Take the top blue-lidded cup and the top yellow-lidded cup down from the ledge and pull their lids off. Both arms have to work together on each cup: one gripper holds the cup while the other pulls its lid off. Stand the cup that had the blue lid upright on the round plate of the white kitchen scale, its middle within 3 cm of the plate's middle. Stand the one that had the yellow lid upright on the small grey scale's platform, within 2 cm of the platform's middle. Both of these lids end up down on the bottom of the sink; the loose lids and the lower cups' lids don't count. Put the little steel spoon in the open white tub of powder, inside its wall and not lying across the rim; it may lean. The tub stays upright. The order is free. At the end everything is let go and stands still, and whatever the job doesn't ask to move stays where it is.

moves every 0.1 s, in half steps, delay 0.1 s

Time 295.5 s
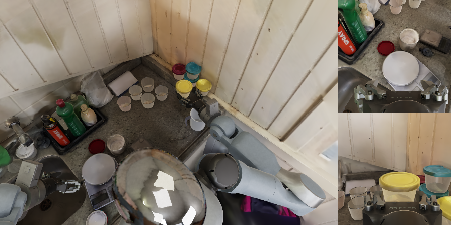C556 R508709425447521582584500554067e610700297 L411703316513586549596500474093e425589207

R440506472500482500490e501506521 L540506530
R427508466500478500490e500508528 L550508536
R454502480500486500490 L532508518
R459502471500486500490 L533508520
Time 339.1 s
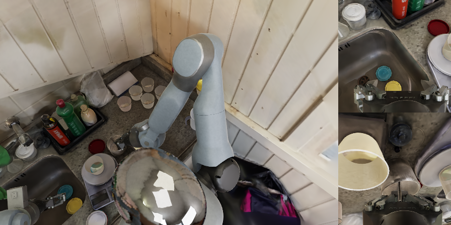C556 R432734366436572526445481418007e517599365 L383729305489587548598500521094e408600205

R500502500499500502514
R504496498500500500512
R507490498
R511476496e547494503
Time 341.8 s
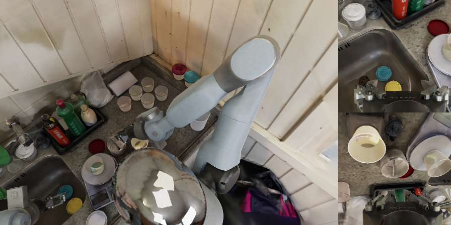C556 R439711363435572526446480418019e550592354 L383729305489587548598500521094e408600205

done
